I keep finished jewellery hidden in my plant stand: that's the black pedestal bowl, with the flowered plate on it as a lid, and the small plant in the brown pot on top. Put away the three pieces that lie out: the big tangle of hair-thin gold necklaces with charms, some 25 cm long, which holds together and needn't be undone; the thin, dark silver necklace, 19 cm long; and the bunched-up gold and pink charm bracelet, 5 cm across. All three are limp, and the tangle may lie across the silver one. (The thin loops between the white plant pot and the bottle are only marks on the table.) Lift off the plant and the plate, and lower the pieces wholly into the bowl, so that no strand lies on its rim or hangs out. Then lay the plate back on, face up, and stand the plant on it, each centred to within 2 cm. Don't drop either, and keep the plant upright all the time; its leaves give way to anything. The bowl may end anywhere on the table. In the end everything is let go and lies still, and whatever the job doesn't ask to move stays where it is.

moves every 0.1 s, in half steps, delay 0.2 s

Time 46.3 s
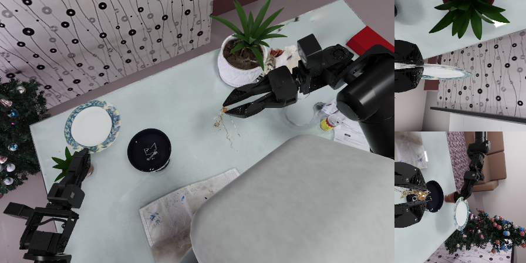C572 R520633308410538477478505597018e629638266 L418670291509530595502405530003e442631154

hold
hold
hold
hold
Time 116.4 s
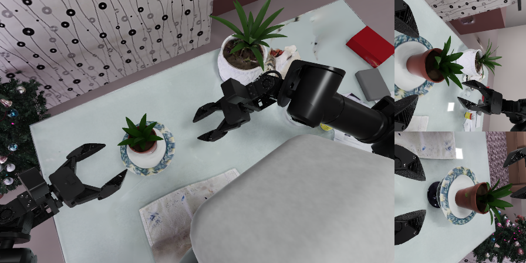C572 R501665304426564481474499597050e624631283 L451654283564543564571500429092e422611158

hold
hold
hold
hold
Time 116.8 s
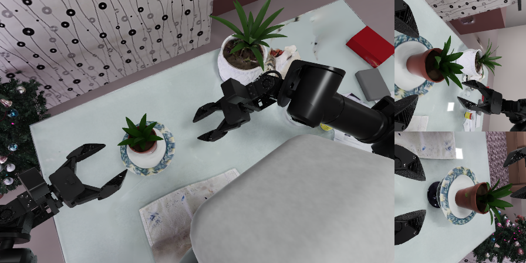C572 R501665304426564481474499597050e624631283 L451654283564543564571500429092e422611158

hold
hold
hold
hold
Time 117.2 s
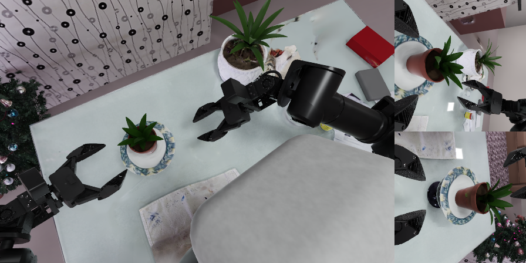C572 R501665304426564481474499597050e624631283 L451654283564543564571500429092e422611158

hold
hold
hold
hold
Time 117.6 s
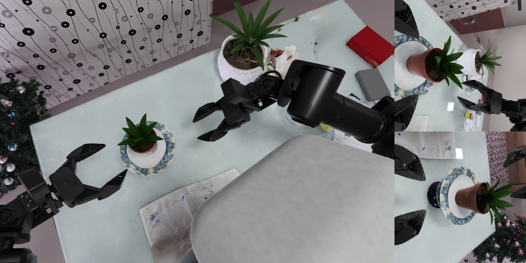C572 R501665304426564481474499597050e624631283 L451654283564543564571500429092e422611158

done
